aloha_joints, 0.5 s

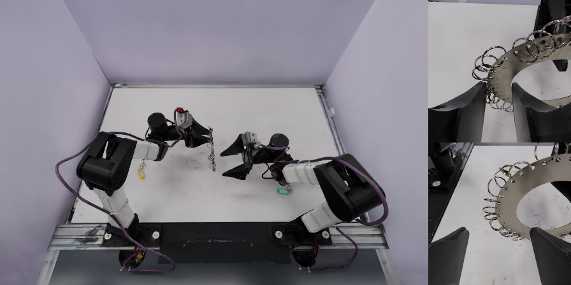R joints 24 91 27 62 -70 0, 220 -29 159, -8 100 -1, 100 8 -2, 70. L joints -18 108 46 64 67 -2, 337 30 160, 9 -100 0, -100 -9 1, 27. Camera -112 9 851, 52 0 -86, -1 -100 0
[-0.318, 1.877, 0.795, 1.109, 1.168, -0.040, 0.32, 0.425, 1.586, 0.465, 1.088, -1.227, -0.008, 0.82]

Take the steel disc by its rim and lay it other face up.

[-0.318, 1.877, 0.795, 1.109, 1.168, -0.040, 0.00, 0.536, 1.603, 0.541, 0.939, -1.090, -0.092, 0.83]
